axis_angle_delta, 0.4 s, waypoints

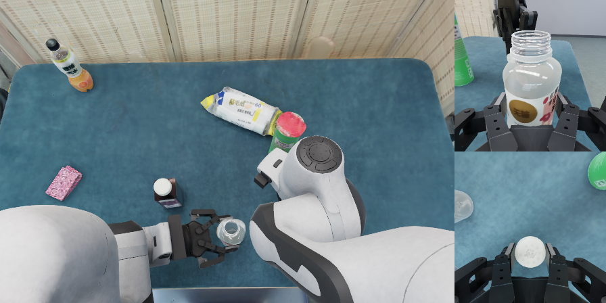R 377 -160 107, -2 0 -100, 73 -69 -1, 37. L 312 -21 98, 20 -93 -32, -98 -21 1, 58. Camera 202 -26 875, 39 1 -92, 0 -100 -2

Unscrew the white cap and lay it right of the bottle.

right position: 0.3 -0.1 -8.0; rotation: -0.02 -0.16 -0.99 4.0; gripper: 0.0
left position: 0.0 0.0 0.0; rotation: -0.06 -0.09 0.99 0.1; gripper: 4.9
